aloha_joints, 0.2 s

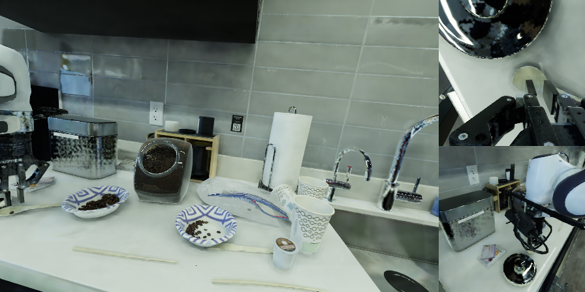R joints 42 5 2 -142 -2 148 133, 342 335 38, 0 0 -100, 100 4 0, 17. Camera 267 -280 301, 84 51 -18, 54 -84 11
[0.729, 0.095, 0.040, -2.471, -0.035, 2.575, 2.319, 0.19]

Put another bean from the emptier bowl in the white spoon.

[0.685, -0.025, 0.020, -2.481, -0.021, 2.459, 2.165, 0.20]
